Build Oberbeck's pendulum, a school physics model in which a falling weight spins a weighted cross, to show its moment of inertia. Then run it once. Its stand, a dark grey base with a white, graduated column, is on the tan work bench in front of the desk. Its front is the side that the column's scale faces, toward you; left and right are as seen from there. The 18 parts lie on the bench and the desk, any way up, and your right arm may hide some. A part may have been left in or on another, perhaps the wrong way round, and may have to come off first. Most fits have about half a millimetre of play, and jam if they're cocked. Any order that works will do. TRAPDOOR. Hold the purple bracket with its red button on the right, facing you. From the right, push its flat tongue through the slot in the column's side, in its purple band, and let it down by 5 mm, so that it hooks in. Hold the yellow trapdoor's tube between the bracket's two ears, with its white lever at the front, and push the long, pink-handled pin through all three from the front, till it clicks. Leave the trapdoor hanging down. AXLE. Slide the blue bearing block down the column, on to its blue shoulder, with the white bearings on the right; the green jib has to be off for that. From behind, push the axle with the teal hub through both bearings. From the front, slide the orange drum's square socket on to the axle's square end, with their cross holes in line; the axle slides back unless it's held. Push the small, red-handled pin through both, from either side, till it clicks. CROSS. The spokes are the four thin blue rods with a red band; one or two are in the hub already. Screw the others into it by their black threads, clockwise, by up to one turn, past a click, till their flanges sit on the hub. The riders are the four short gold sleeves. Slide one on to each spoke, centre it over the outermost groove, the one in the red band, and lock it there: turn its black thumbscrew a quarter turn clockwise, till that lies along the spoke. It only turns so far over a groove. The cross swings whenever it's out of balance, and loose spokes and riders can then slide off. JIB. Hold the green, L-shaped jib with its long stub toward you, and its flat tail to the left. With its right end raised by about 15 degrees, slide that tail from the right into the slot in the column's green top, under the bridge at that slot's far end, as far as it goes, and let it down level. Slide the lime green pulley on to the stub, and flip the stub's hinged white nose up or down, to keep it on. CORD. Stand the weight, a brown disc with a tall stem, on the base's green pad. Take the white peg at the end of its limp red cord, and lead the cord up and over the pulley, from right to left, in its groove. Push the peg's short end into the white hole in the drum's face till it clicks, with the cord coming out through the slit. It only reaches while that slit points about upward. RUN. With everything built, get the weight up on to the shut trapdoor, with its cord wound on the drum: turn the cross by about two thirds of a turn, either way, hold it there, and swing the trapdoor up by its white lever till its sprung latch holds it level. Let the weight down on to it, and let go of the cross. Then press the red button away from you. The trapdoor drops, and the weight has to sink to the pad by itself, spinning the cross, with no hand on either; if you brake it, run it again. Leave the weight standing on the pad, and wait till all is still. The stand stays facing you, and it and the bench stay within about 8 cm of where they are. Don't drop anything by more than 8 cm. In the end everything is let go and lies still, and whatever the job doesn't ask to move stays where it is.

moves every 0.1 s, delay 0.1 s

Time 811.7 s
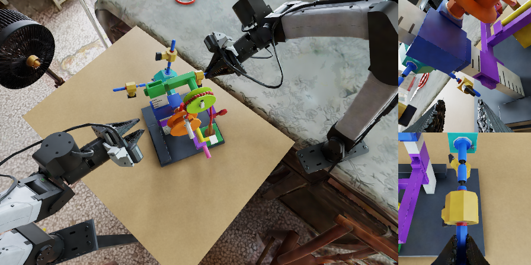C569 R500644346420549466462502593007 L459641309570527566529573438029

L502507490472518485500
L501506490472518483500
L500506489472519481500
L499506488471519480500
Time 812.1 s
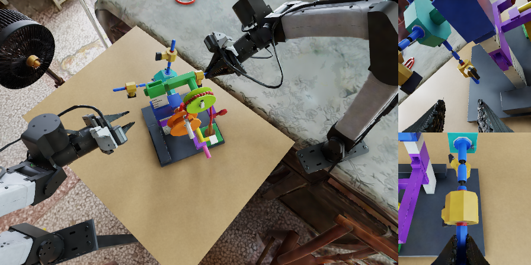C569 R500644346420549466462502593007 L451643316573532561539555426029

L499503486472519478500
L498499486473519477500
L497496487476518476500
L497493488479518476500
